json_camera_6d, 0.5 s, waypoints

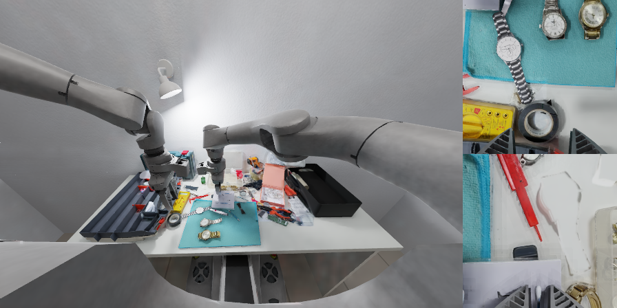R -72 214 739, 0 80 59, 3 -59 80, 15. L -245 201 542, 0 86 51, 4 50 -86, 48. Base. Camera 585, 0 -86 -50
{"right": {"position": [-0.072, 0.214, 0.739], "rotation": [-1.000, -0.017, 0.027, 0.031, -0.593, 0.804], "gripper": 0.015}, "left": {"position": [-0.245, 0.201, 0.542], "rotation": [0.999, -0.018, 0.034, 0.038, 0.505, -0.862], "gripper": 0.048}, "base": [0.000, 0.000, 0.000]}

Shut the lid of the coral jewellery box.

{"right": {"position": [-0.068, 0.183, 0.713], "rotation": [-1.000, -0.009, 0.023, 0.024, -0.593, 0.805], "gripper": 0.015}, "left": {"position": [-0.245, 0.201, 0.542], "rotation": [0.999, -0.018, 0.033, 0.038, 0.506, -0.862], "gripper": 0.049}, "base": [0.000, 0.000, 0.000]}
